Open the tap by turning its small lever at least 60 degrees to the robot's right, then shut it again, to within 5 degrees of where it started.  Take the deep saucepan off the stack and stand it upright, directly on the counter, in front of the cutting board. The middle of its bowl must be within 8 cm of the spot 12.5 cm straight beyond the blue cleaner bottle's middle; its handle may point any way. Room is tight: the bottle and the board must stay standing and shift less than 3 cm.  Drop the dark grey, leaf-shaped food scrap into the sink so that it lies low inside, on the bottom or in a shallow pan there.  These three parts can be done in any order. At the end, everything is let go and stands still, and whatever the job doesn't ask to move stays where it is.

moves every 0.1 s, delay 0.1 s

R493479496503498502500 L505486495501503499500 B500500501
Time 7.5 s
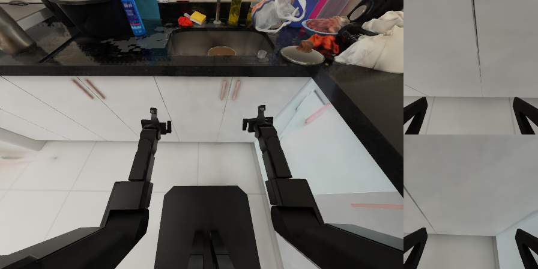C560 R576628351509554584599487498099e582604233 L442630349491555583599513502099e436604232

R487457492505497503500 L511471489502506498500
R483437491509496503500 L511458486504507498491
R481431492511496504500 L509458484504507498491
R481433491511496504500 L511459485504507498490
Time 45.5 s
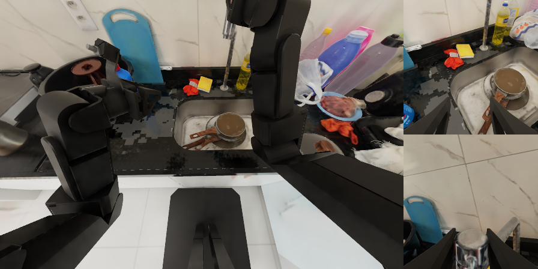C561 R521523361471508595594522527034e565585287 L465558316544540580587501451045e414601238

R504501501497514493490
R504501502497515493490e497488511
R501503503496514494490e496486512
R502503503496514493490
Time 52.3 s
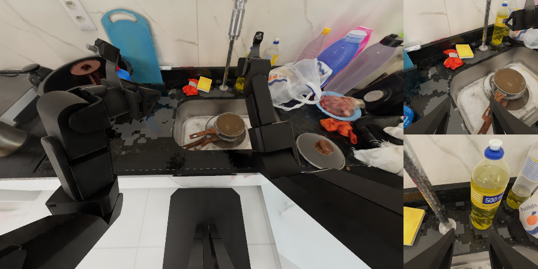C561 R549580380512548587599501486036e566595275 L465558316544540580587501451045e414601238

R472536508494500501500
R471535509493500501494e485495508
R471533511493500500494e486491512
R472527512494499499500
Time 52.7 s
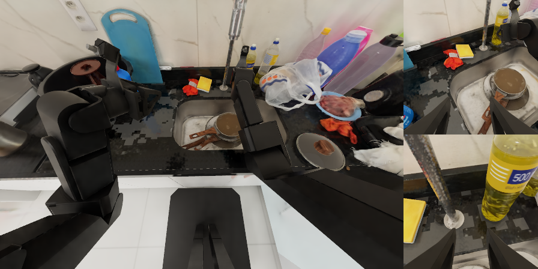C561 R541593383514554583599501483032e560595276 L465558316544540580587501451045e414601238

R469522514496500500500
R470521514496501500500
R471523512495500500500e485485517
R480514507496499500500e496487514
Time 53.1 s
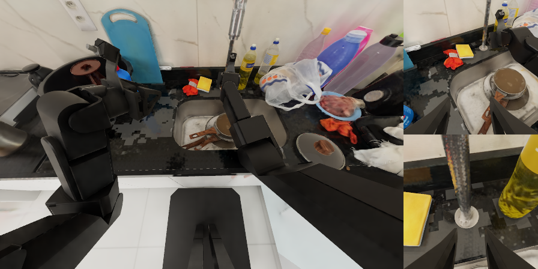C561 R532601387514558580598502481030e554592280 L465558316544540580587501451045e414601238

R486510506497499498494
R490509507498501499494
R487511507
R482508505
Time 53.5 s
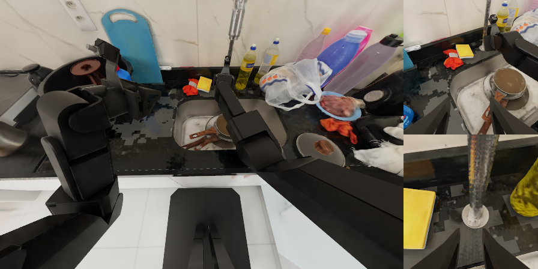C561 R529605390516559579598500480024e553588284 L465558316544540580587501451045e414601238

R485506504e497488511
R489506504498500500500e500488512
R493502506499499496500
R495504505
